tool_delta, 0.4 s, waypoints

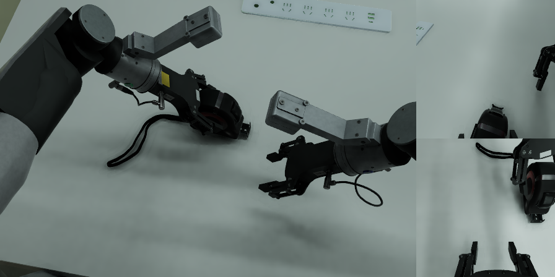R 101 763 382, -62 76 18, 28 0 96, 46. L 6 768 506, 68 73 6, 9 0 -100, 70. Camera 821, 0 86 50, 100 0 0

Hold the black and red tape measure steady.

R500500500500500500499 L497501502500498501482
